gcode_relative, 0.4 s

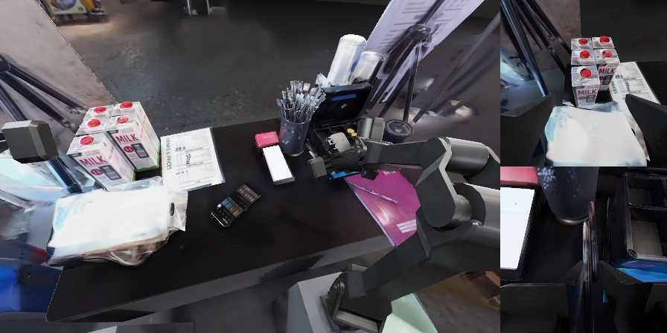R 382 -408 53, 64 9 -76, 16 -99 1, 17. L 352 279 296, 79 0 -62, -1 -100 -1, 86. Camera 24 -80 535, 63 -13 -77, -20 -98 0

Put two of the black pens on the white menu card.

T1 G91 G1 X0.1 Y0.0 Z0.5 A0.0 B0.0 C0.0 S11.4
